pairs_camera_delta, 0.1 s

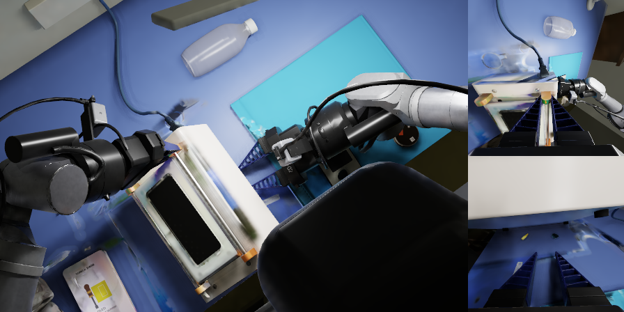R 21 44 1143, -84 49 24, -47 -87 14, 40. L -108 -8 1000, 52 -21 83, 64 -54 -54, 20. Camera 1162, 0 -15 -99

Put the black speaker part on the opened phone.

R: position x=-36 y=-2 z=+3 rotation rx=-0.2 ry=-1.5 rz=-2.8 grip=-6 | L: position x=-2 y=+2 z=-1 rotation rx=+0.2 ry=+0.9 rz=-0.1 grip=-20
